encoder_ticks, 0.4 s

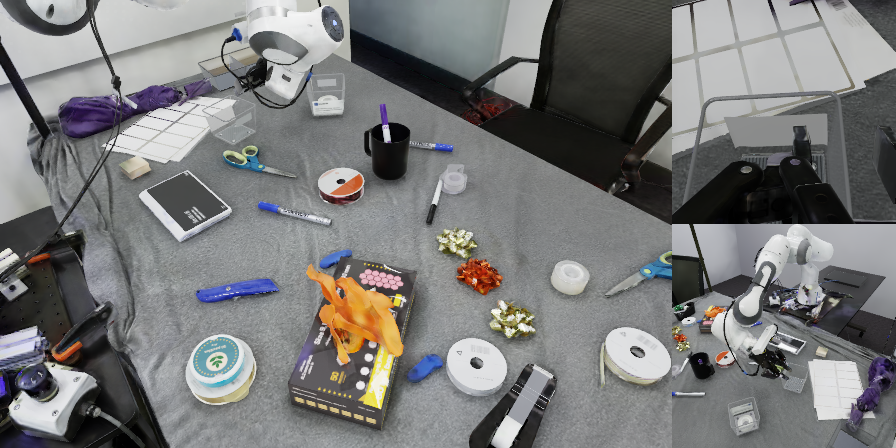R joints 9 63 -3 -63 57 101 60, 675 293 115, -28 77 -57, 96 25 -13, 38. Camera 267 -714 624, 40 62 -68, 81 -58 -6
2153,2762,2017,1328,2693,3193,2736,38

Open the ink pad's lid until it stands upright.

2208,2642,1945,1176,2578,3170,2804,48
